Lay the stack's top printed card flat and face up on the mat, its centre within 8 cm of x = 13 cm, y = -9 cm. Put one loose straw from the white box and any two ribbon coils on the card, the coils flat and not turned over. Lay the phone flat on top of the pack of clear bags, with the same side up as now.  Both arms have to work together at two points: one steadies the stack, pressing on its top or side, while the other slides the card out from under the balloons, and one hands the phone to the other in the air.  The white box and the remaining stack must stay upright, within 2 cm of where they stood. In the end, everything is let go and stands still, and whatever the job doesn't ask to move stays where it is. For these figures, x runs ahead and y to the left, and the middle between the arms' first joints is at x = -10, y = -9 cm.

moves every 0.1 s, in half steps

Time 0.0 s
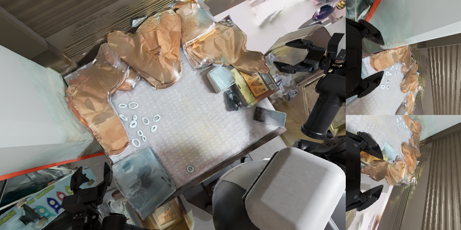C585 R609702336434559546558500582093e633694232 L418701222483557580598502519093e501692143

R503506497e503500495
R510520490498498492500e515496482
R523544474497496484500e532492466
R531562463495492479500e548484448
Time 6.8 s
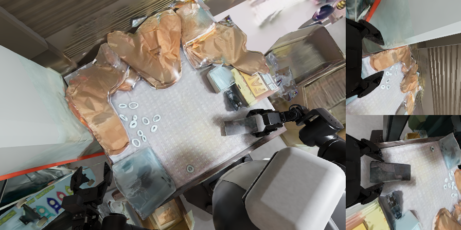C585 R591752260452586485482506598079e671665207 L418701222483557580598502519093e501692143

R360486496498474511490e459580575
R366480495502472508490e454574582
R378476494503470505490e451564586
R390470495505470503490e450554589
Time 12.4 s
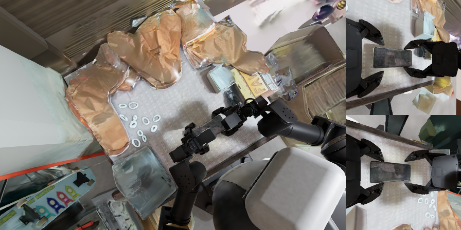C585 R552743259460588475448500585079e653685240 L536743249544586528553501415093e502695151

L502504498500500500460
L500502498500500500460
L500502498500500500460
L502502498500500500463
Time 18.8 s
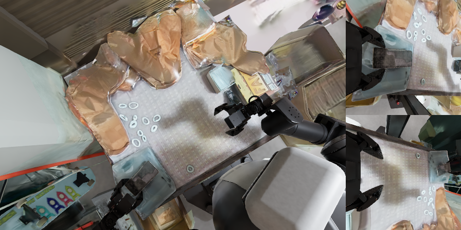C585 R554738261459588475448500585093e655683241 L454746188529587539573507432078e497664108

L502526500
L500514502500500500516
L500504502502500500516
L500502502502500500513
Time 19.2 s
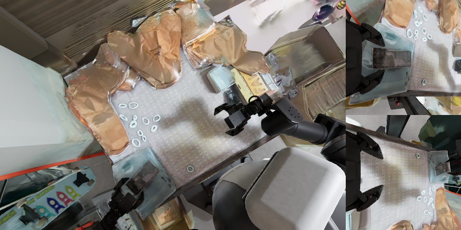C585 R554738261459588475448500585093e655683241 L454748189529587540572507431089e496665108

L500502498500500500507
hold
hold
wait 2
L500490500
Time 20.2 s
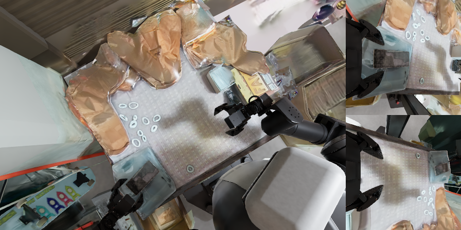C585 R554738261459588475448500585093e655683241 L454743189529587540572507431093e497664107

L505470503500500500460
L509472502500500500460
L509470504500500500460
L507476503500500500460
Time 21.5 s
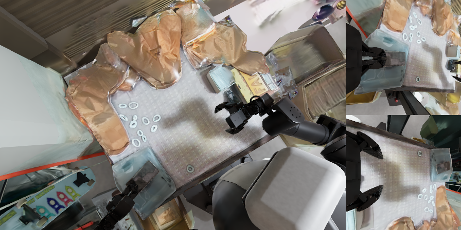C585 R555739265458589481449494586093e657682238 L456736190529587540572507431000e498662106

R557530563527512502500e545474445
R578532573531512499500e553464435
R596530575534510497500e557452432
R610524570538506496500e559440432
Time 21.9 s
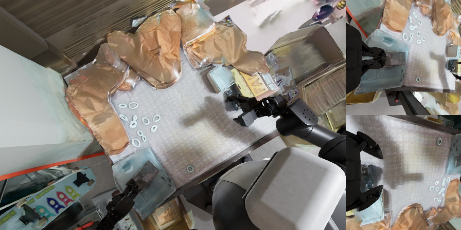C585 R567744279455589503455474585093e666676228 L456736190529587540572507431000e498662106

R615516557536500494500e557430434
R611508541531496491500e551428444
R597500530527494492500e542434456
R573498515519494494500e530444467
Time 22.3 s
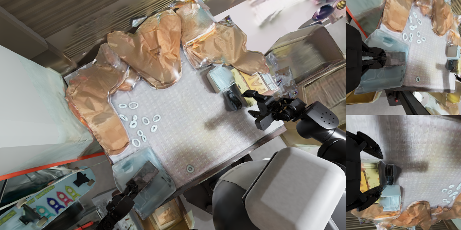C585 R588744289458587525451455574093e676662217 L456736190529587540572507431000e498662106

R548498506509496494500e518464482
R522500499e508484492
R506500501
hold
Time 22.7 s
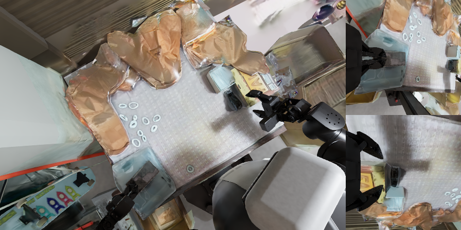C585 R593744290459587527449454572093e678658214 L456736190529587540572507431000e498662106

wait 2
R512502510506502501500e503494493
R546504533514502499500e507482484
R585508551522504497500e511468475
R612506561526506496500e512460471
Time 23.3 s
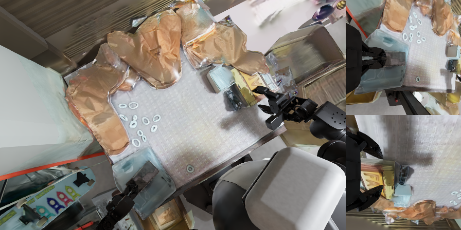C585 R603744298459583538450444566093e679654212 L456736190529587540572507431000e498662106

R610504545521504495500e510462473
R582500529515504495500e508472480
R539500510505502497500e502486491
R510500500
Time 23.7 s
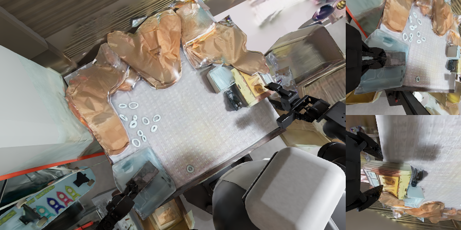C585 R615744303461580546449440561093e681650209 L456736190529587540572507431000e498662106

hold
hold
hold
L512504510500502500500e500502502
L549512536503512495500e497508507
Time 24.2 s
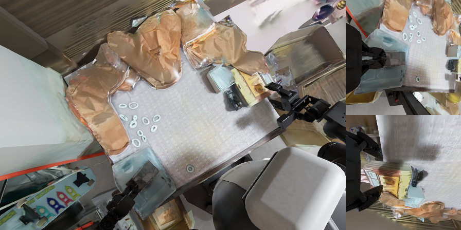C585 R616744303461580546449440562093e681649208 L458736191530587539571507430000e498663107

L599520570506524490500e491518514
L645522591510532488500e488522519
L677514596513538485500e487524523
L695502586513542483500e485526526
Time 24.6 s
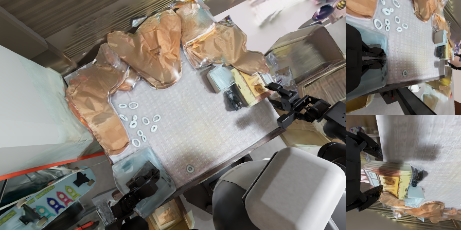C585 R616744303461580546449440562093e681649208 L486740208546581536554506416000e496667110

L694488572513540483500e485524526
L676478554513534485500e488520521
L640476533512528487500e491514514
L589482515508518492500e496508509
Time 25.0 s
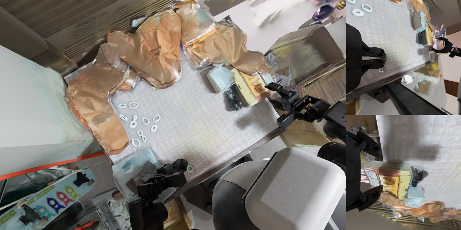C585 R616744303461580546449440562093e681649208 L517736217560574531536509407000e493670114

L538492506503506497500e498502502
L511498502
hold
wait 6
L505502505502498498500e502502502
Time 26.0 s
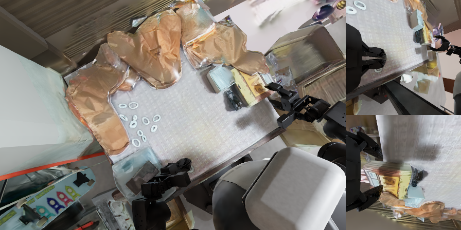C585 R616744303461580546449440562093e681649208 L520736218561573531535510407000e493671115

L514506519503494495500e508510507
L527512541506486489500e515520513
L538518561510478481500e523530520
L551524575511472477500e530536526
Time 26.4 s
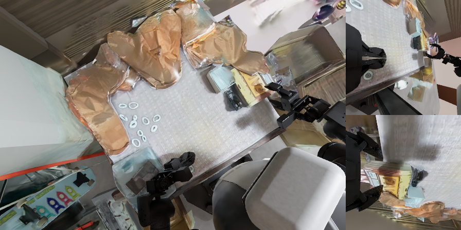C585 R616744303461580546449440562093e681649208 L525738228563565543547512413000e497675117

L564528588509468476500e536542533
L579530597509468474500e540548544
L592528603508468472500e544550552
L603528604506468472500e545548558
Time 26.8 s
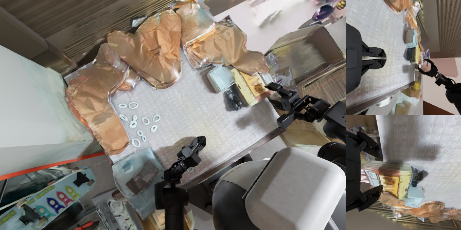C585 R616744303461580546449440562093e681649208 L540744249560550563569507428000e505684126

L615526602505470474500e547546563
L625522595501474477500e546544570
L636518587500478482500e545538574
L640512576499482486500e543534574
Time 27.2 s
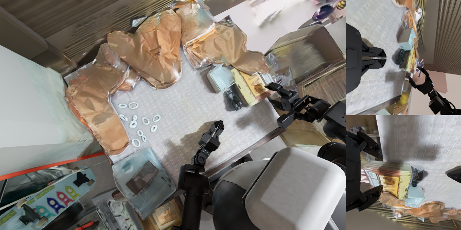C585 R616744303461580546449440562093e681649208 L560749266552542574582499443000e513692138

L640510561498486492500e541526575
L634504550499490496500e538522571
L627500536500496500500e535516568
L610498525501498504500e530510561
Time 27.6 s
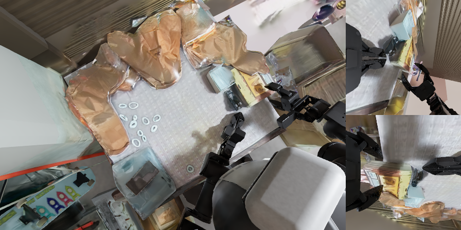C585 R616744303461580546449440562093e681649208 L588750278545541579588497452000e521696153

L594496518501498504500e524508554
L574496512501500506500e520504545
L553496507501500506500e515502531
L531498503e508500519
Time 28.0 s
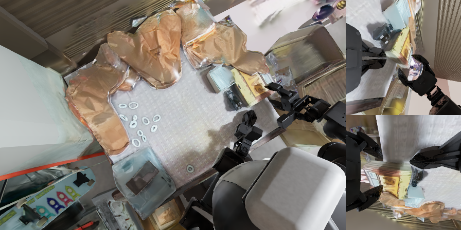C585 R616744303461580546449440562093e681649208 L600750280542542580588500453000e525697161

L515500501e504500507
hold
hold
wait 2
R498504502500500500495 L499502506
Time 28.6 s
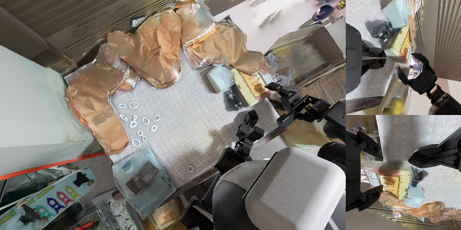C585 R616744303461580546449440562092e681650209 L602750280542543580588500453000e525697162

R497508505500500500495 L498502511
R493510506 L498502511
R493508508 L496502511e478504523
R495506507 L498500511e475504526
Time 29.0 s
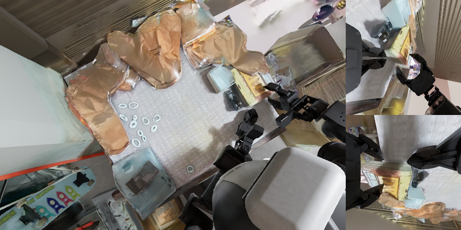C585 R615746303461580546450440562088e680651209 L602750282542543580589499454000e524697165

R495506507 L498500511
R495508507 L501502506
R495508507 L500502508
R495504505 L501500506e483502518
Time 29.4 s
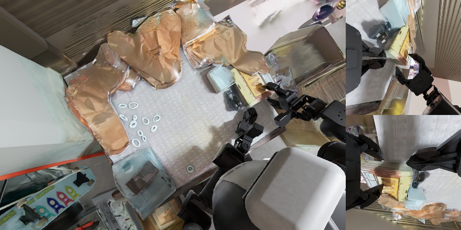C585 R615748304461580546450440562088e680652211 L602750284542543580588500453000e522698167

R497504503 L499498504e478502519
R497506503 L497500505
R498506502
R497506503 L498500502
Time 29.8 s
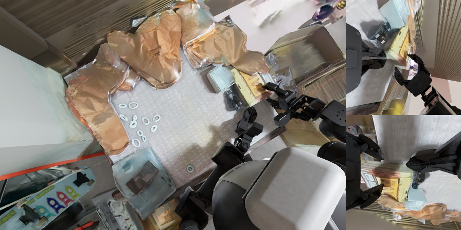C585 R615749304461580546450440562088e680653211 L601750284542543580588500453000e520698170

R497508503 L499500504
R497506503 L497500505e481500516
R500504500 L497498505e483500516
R500504500 L497498503
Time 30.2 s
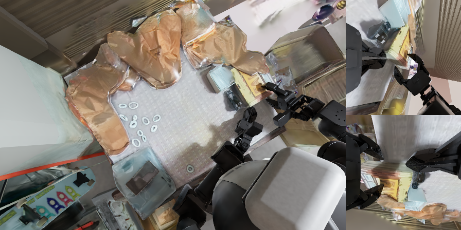C585 R614749305461580546450440562089e680653211 L601751284543543580588500453000e518698172

L497498503
L497498503
L497498503
L497498503
L497498503
L497498503
L497498503
L497498503
L498498502
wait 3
R506504490 L499498504
R511506483 L499498504
R513506477 L499500504
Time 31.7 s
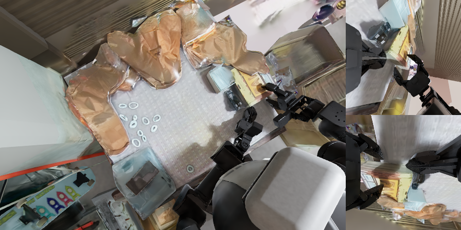C585 R615750304461579547449439561089e680653211 L601751285543543580588500453000e517698172

R517506474 L499500504
R517504474 L499498504e485500516
R515504476 Le483500518
R513504477
